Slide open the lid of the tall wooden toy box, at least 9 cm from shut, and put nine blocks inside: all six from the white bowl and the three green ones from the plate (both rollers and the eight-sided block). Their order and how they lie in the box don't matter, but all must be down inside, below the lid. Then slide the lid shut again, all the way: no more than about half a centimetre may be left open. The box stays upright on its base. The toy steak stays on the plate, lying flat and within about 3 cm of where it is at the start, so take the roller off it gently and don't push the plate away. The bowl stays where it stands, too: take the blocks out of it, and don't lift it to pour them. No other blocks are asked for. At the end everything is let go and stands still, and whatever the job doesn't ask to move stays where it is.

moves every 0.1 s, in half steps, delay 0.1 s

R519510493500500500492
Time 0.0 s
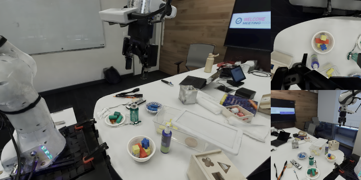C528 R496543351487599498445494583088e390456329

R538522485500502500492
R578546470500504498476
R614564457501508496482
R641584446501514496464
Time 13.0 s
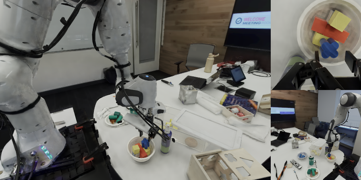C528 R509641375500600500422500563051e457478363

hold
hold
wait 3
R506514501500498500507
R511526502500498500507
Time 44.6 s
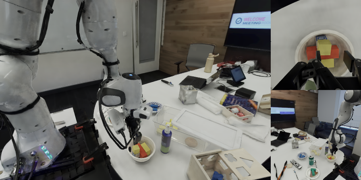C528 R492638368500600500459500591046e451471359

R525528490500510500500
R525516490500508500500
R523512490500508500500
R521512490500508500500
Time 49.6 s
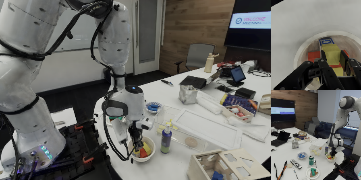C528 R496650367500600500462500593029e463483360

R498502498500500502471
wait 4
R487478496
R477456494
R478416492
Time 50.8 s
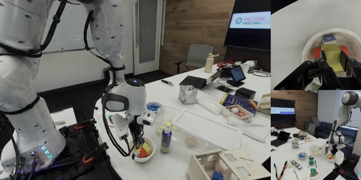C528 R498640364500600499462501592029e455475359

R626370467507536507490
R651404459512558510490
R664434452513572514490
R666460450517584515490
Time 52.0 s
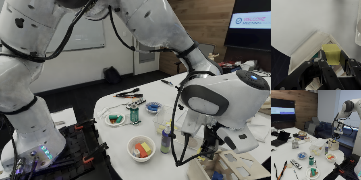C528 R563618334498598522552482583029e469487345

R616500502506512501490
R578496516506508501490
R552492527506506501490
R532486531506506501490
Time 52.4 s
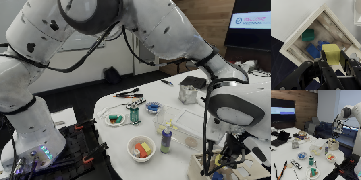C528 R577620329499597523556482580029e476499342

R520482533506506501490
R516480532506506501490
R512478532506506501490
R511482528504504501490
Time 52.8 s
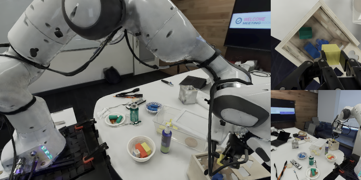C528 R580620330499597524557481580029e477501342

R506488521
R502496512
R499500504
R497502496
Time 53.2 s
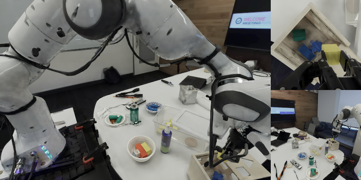C528 R581618334499597526558480579029e477501343

R497502494
R497502494
hold
hold
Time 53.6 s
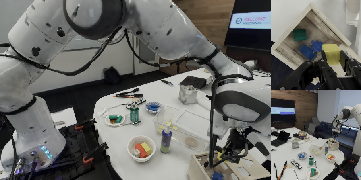C528 R581618333499597525559480578029e477501343

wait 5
R483502507
R468506516
R471514519
R481518518
R493532507
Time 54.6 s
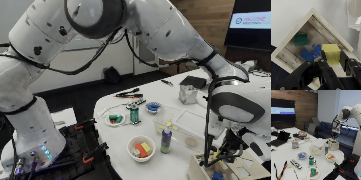C528 R578621335497597526559481578029e477501344

R500550500
R505566495499500494490
R508580497501498494490
R510582498501498494490
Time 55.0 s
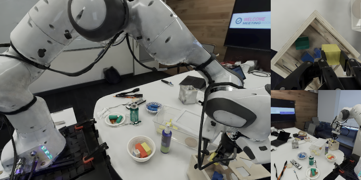C528 R576627336496597525560482578029e478503345

R514578500501498492490
R520568496501498492490
R522562496503498491490
R524556496503498491490
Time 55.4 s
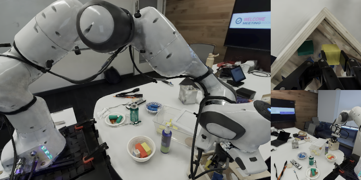C528 R575639336496597525560483578029e480509345

R524552498503498491490
R522548500503498491490
R521546504503498491490
R515528503503498491490
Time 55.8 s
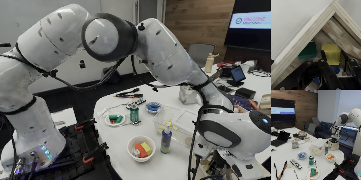C528 R574647336496597525560482578029e482515344

R508512501501498492490
R510500500501498492490
R510496500503498493490
R508496501503498493490
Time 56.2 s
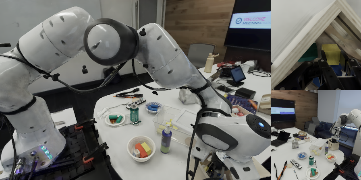C528 R574649336496597525559482578029e482517344

R508496501503500493490
R508496501503500493490
R508496501503498493490
R506496501501498496514
R502496500501500496507
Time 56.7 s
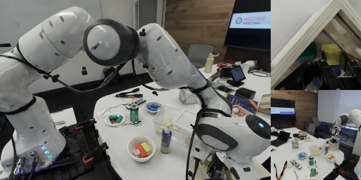C528 R575649336498597525559481579029e482517344

R500494500500500498507
R498494502
R496494503
R496496501
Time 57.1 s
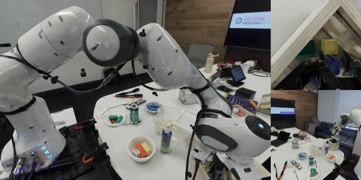C528 R576649336499597526559479578036e482516343

R496498499
R496500499
hold
hold
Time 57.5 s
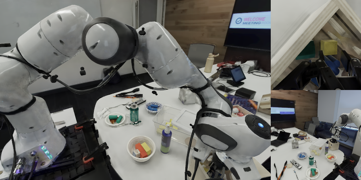C528 R576648336499597526559479578036e482515343

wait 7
R499502496
R493480497
R485460497
R486430499
R486406500
R486386502
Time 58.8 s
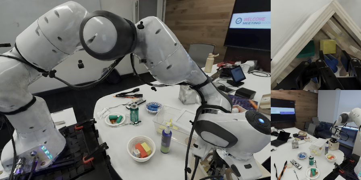C528 R575643336500597525558480579036e481511343

R480374504
R457362512503502506500
R436354520503502508500
R405364535501496508500
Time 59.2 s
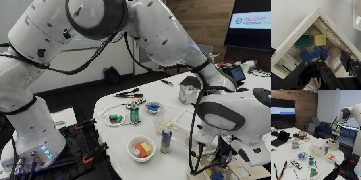C528 R575626336502597524557479580036e476499345

R379374548499490508500
R352402559495476507509
R335424564493462505509
R325452564490446502506
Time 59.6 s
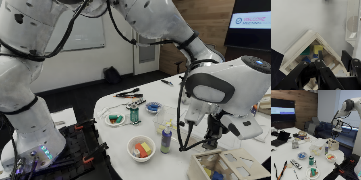C528 R559608343497598522548483586045e462480348

R320472561487436496500
R321496556484426493500
R323510554486420490500
R331532553488418488500
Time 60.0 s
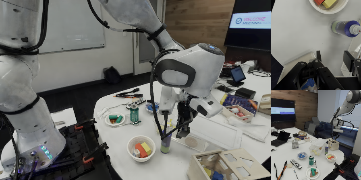C528 R537607351492599513520489597045e449469351

R339548551487418486500
R356570546489424484500
R368586544491430485500
R391608536494442487500
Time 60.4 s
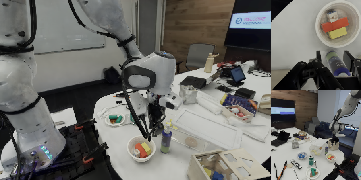C528 R512616360494600503478496597045e441464353

R412624528496454489500
R442634518497470492500
R463642511499486496500
R488624502
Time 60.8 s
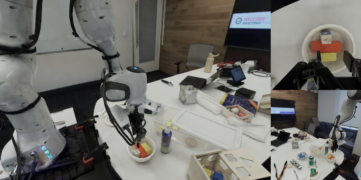C528 R496632365500600500454500589045e446468357

R504606499
R518572499
R529544501
R531524503
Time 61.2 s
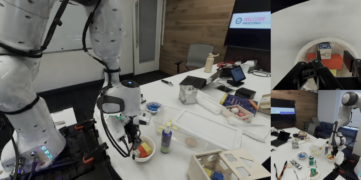C528 R491645365499600499452501588045e458477359

R529514505
R525512504
R523512502
R518512501
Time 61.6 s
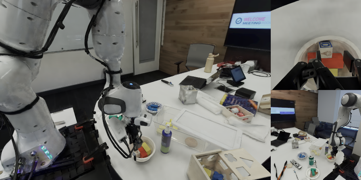C528 R493646366500600499452501588045e459478359

R512512500
R506508499
R502504500
hold
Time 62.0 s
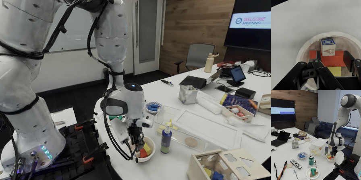C528 R495647365500600500454500589045e461480358

R498496502
R496496501
R498496500
R498496500
R498496500
R498496500
R498496500
R498496500
R498496500
R498496500
R498496500
R498496500
R498496500
R496496499
R496498499
R496498499
hold
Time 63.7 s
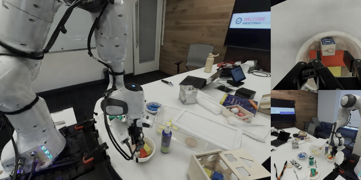C528 R495647366500600500454500589045e461480358

hold
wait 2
R506520499500500500494
R512538500500498500494
R512556500
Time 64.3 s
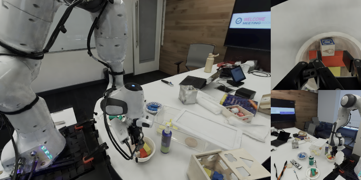C528 R495647366500600500454500589041e461480358

R514574501
R514578500
R514578500
R510556498
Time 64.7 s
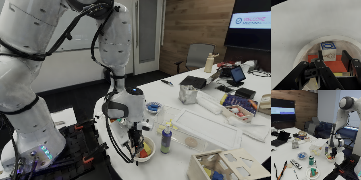C528 R494653365498600499454500589039e465484359

R504536499
R506524501
R509516503
R511516502
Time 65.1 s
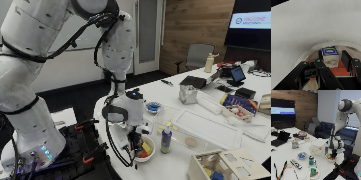C528 R493657365498600499454500589039e467488360

R511516502
R511516502
R511516502
R508516501
R506514501
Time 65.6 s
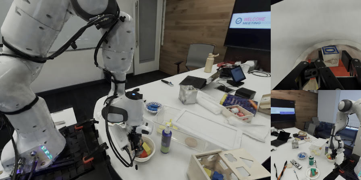C528 R494657365499600500453500589039e468489359

R504510501500500500461
R505504503500500500461
R503500504500500500465
R503498504500500500471
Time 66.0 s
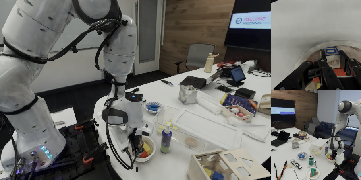C528 R495659365500600500453500588029e470491358

R500498502500500500471
R500498500500500500471
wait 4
R487476498
R477456496
R477422494
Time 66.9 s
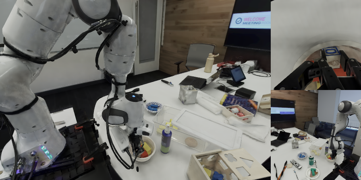C528 R495658365500600500453500588029e469490358

R477392496
R489360494
R496340491
R535338478499494504490
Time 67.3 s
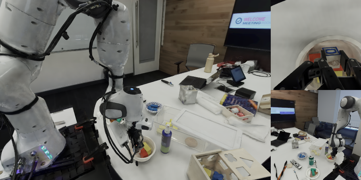C528 R495648365502600500452501588029e462481357

R568344472499486504490
R607374463501462504490
R636402455501440504490
R641436448501422504490
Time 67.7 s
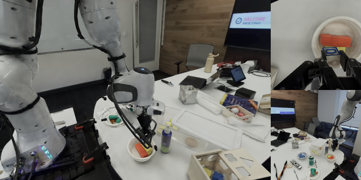C528 R508627361502600500442501582029e448468354

R638462445499414506490
R631482446499408506490
R626496455499406506490
R631506460499404506490
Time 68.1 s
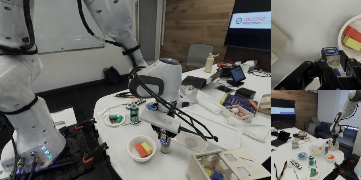C528 R529619352503600500413502550029e450469348

R637510461499404506490
R651514457501410506490
R662516453501416506490
R660518453501440506490
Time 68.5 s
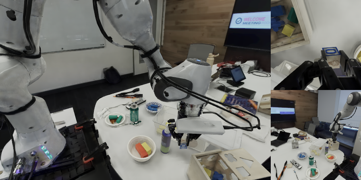C528 R548618344502600499400502504029e459476343

R655520456501460506490
R625520470501478506490
R598518482503488506490
R562514497503494506490
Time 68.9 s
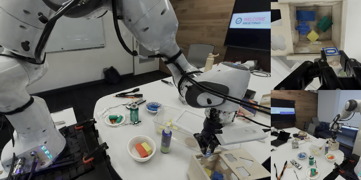C528 R568619336502600499401502484029e469487339

R536508506503496506490
R518504509503496504490
R508500511
R502498510
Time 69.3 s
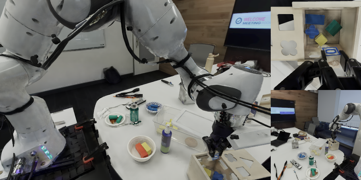C528 R574621335502600499401501483029e473493338

R500496510
R499498508
R501500504
R500502502
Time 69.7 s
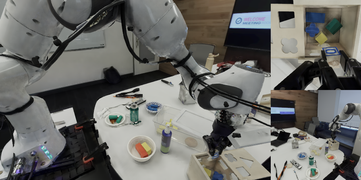C528 R575621336500600500402500482029e473494338

hold
hold
hold
hold
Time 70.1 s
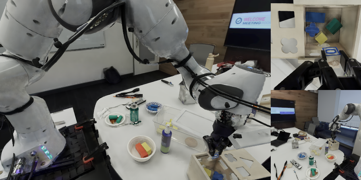C528 R575621336500600500402500482029e473494338

hold
R510504500
R522510500
R527530501
R529550501
R523568502
R516578501
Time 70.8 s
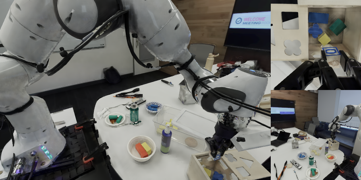C528 R577626336499600500402499482029e476499338

R514578501
R514572501
R516564501
R516558501
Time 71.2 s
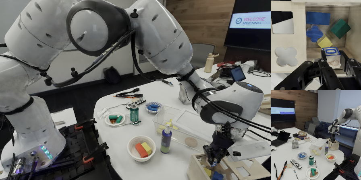C528 R577636336497600501402497482029e479506338

R515550503
R513546506
R507526505
R501510504499500494490
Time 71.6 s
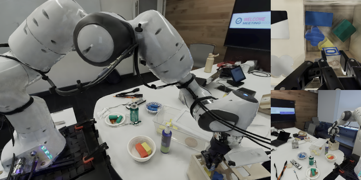C528 R577643337497600501402497482029e481511338

R502498502
R504494501
R504496501
R504496501
R504496501
R504496501
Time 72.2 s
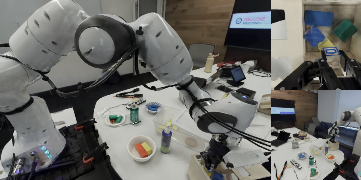C528 R577644337497600501402498482029e481511338

R500496500497500496514
R496498501498500498508
R494496501498500498508
R494496501
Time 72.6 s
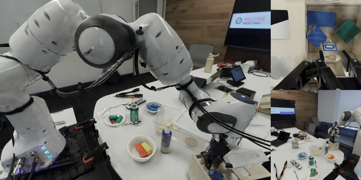C528 R578644337499600501402500482036e481511338

R494496499
R495496497
R497496494
R499496494
